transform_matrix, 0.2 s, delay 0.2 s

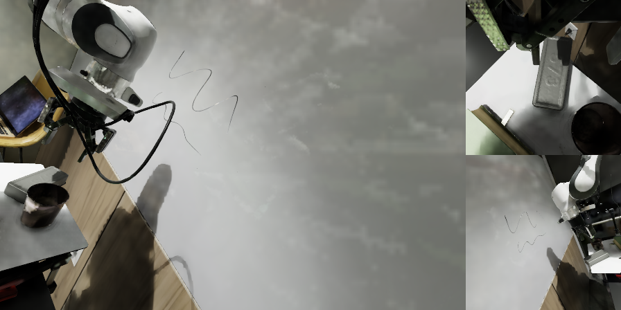R 371 63 181, -16 -6 -99, 74 -66 -8, 74. Camera 146 -447 510, 84 49 -25, 54 -65 53
matrix: 0.650 0.743 -0.157 0.371 0.744 -0.665 -0.064 0.063 -0.152 -0.076 -0.985 0.181; gripper: 0.074

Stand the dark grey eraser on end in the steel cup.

matrix: 0.612 0.657 -0.441 0.377 0.578 -0.751 -0.318 0.084 -0.540 -0.060 -0.839 0.169
